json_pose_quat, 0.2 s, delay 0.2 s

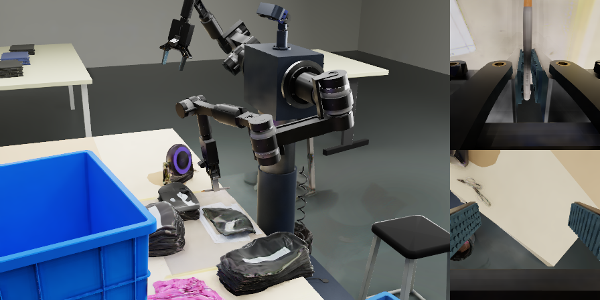R 298 -489 426, 29 -2 -96, 64 -74 21, 84. L 256 -20 40, -15 1 -99, -3 -100 0, 8. Camera 851 1742 872, -32 -88 -34, -94 34 0
{"right": {"position": [0.298, -0.489, 0.426], "rotation": [0.063, 0.923, 0.356, 0.134], "gripper": 0.084}, "left": {"position": [0.256, -0.020, 0.040], "rotation": [0.003, -0.997, 0.016, 0.077], "gripper": 0.008}}

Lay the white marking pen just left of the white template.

{"right": {"rotation": [0.064, 0.923, 0.356, 0.133]}, "left": {"position": [0.277, 0.030, 0.070], "rotation": [0.007, -0.996, 0.061, 0.065], "gripper": 0.000}}
